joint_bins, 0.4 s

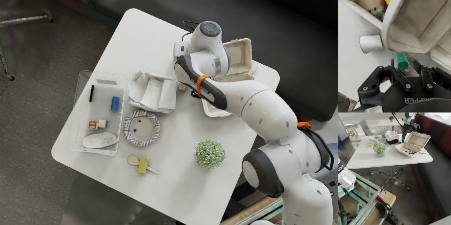R joints -17 52 12 -77 1 125 -111, 717 -54 53, -5 21 -98, -98 -19 1, 57. Camera 419 194 1244, 16 -9 -98, -48 -88 0

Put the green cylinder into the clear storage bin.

128 128 128 128 128 128 128 165
